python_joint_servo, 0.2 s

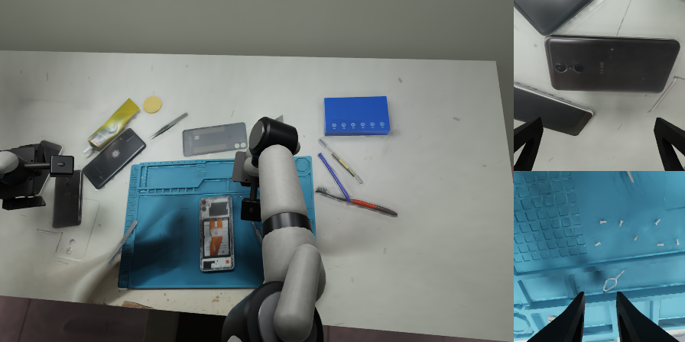R joints -46 27 -46 -55 -86 -65 -34, 486 -225 31, 1 0 -100, 4 100 0, 26. L joints -86 27 -118 -70 49 31 -36, 425 266 92, -3 16 -99, -97 -25 -1, 88. Camera 277 -301 760, 30 12 -95, 9 -99 -9
right.servo_j([-0.804, 0.467, -0.794, -0.954, -1.506, -1.134, -0.587])
right.gripper.move(0.026)
left.servo_j([-1.502, 0.469, -2.058, -1.224, 0.847, 0.538, -0.622])
left.gripper.move(0.088)

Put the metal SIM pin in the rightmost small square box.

right.servo_j([-0.813, 0.451, -0.801, -0.961, -1.523, -1.171, -0.580])
right.gripper.move(0.027)
left.gripper.move(0.090)
